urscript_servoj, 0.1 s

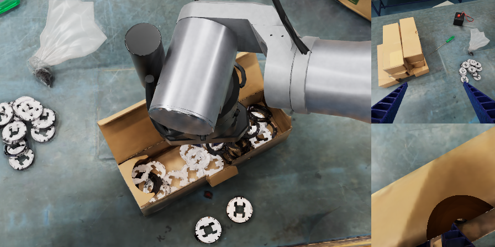R joints 77 -149 -87 -115 -94 72 -18, 359 -203 23, 14 -6 -99, -8 -100 5, 16. L joints 68 78 100 -139 108 52 73, 340 324 262, 77 -21 -60, -25 -97 1, 103. Camera 103 -147 727, 38 -4 -92, -13 -99 -1
servoj([1.3353, -2.6062, -1.5250, -1.9996, -1.6324, 1.2583, -0.3163]) # right
rq_move(214) # right
servoj([1.1835, 1.3606, 1.7530, -2.4256, 1.8824, 0.9002, 1.2818]) # left
rq_move(0) # left

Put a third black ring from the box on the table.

servoj([1.3389, -2.6090, -1.5228, -1.9987, -1.6282, 1.2545, -0.3151]) # right
rq_move(255) # right
